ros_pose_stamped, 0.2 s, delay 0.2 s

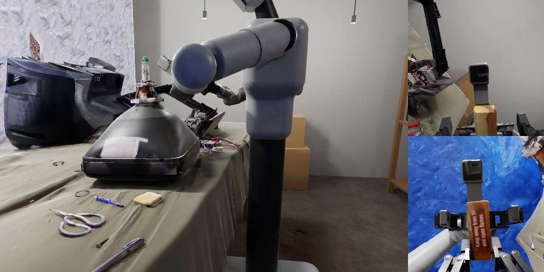R 258 -145 337, 44 86 26, 56 -3 -83, 22. L 288 -126 355, 9 -99 10, -56 3 83, 72. Camera 102 1006 359, 12 -97 -21, -99 -12 0
right_pose: {position: {x: 0.2583, y: -0.1453, z: 0.3369}, orientation: {x: -0.608, y: -0.023, z: -0.385, w: 0.694}}
right_gripper: {position: 0.0223}
left_pose: {position: {x: 0.2882, y: -0.1262, z: 0.3547}, orientation: {x: 0.652, y: -0.166, z: 0.248, w: 0.697}}
left_gripper: {position: 0.0717}

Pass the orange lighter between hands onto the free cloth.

right_pose: {position: {x: 0.2580, y: -0.1451, z: 0.3371}, orientation: {x: -0.608, y: -0.023, z: -0.384, w: 0.695}}
right_gripper: {position: 0.0000}
left_pose: {position: {x: 0.2880, y: -0.1309, z: 0.3554}, orientation: {x: 0.650, y: -0.163, z: 0.246, w: 0.700}}
left_gripper: {position: 0.0680}
